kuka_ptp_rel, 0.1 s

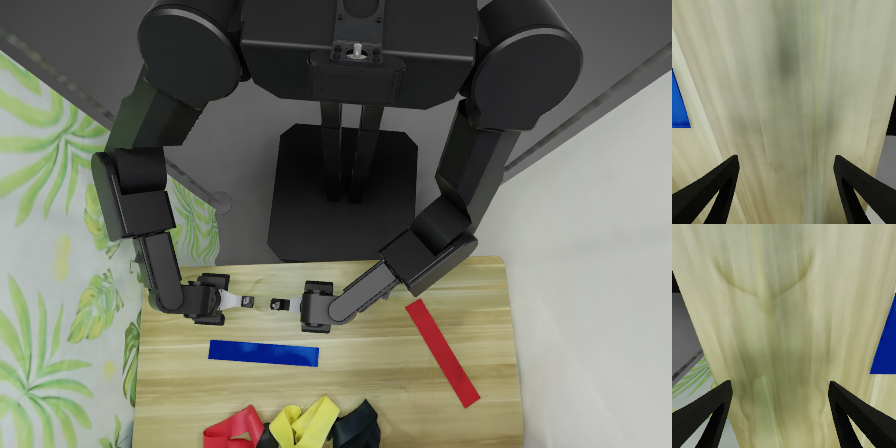R joints -22 37 37 -75 -6 68 51, 460 -293 71, 0 0 -100, 100 2 0, 73. L joints 28 -1 -54 65 16 -41 -79, 456 -42 71, 1 0 -100, -100 -2 -1, 73. Torso joints 0. Base. Camera 425 -1 1028, -19 -2 -98, -8 100 0

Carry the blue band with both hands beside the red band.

R: GRIP(74.3)
L: GRIP(73.6)
SET_base({forward 4.8, left -0.4, turn_left 0.00})
